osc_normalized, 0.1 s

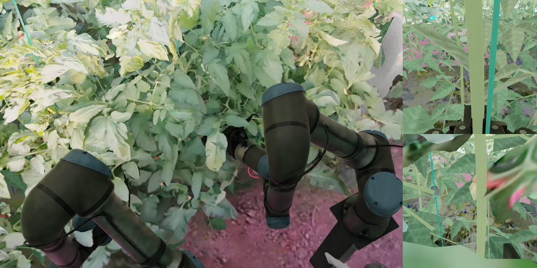R 518 -71 679, 92 25 -31, 26 -97 0, 55. L 637 372 695, 94 -20 -29, -22 -98 -4, 11. Camera -238 353 2193, 43 -23 -88, -47 -88 0

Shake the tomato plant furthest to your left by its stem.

[0.000, 0.000, 0.000, 0.000, 0.000, 0.000, -0.25, 0.041, 0.000, -0.005, 0.000, 0.000, 0.000, 1.00]
